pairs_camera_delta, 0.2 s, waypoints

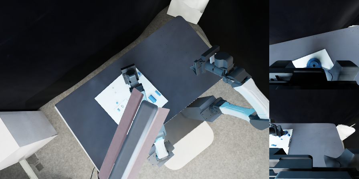R 372 -151 871, -44 -49 75, 80 -60 8, 74. L -34 -95 1067, -26 -56 79, 93 -37 5, 49. Camera 1075, 0 -13 -99

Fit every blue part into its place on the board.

R: position x=+0 y=+0 z=+0 | L: position x=-3 y=-8 z=-3 rotation rx=+1.2 ry=-0.4 rz=+0.1 grip=+1
